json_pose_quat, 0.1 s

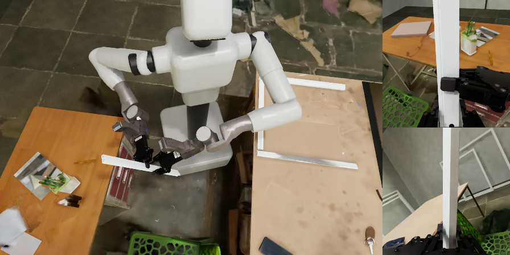R 357 -307 254, 98 3 18, 12 -86 -50, 19. L 358 -280 215, 13 -90 -41, -99 -10 -9, 32. Camera 616 -180 1151, -39 9 -92, 22 98 0
{"right": {"position": [0.357, -0.307, 0.254], "rotation": [0.215, -0.621, 0.161, -0.736], "gripper": 0.019}, "left": {"position": [0.358, -0.280, 0.215], "rotation": [0.334, 0.607, -0.581, 0.428], "gripper": 0.032}}

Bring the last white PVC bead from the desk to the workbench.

{"right": {"rotation": [0.214, -0.621, 0.161, -0.737], "gripper": 0.054}, "left": {"position": [0.356, -0.280, 0.215], "rotation": [0.335, 0.604, -0.583, 0.427], "gripper": 0.000}}
